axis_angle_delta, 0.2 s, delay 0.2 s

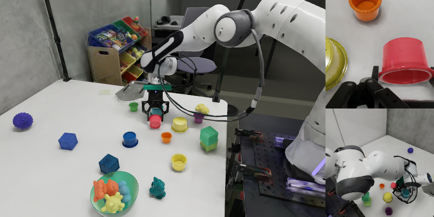R 593 -234 34, -13 56 -82, 97 25 2, 69. Camera 349 561 659, 21 -81 -55, -97 -25 0

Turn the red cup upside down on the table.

position: 0.3 0.9 -0.7; rotation: -0.10 0.99 0.11 1.0; gripper: 8.8
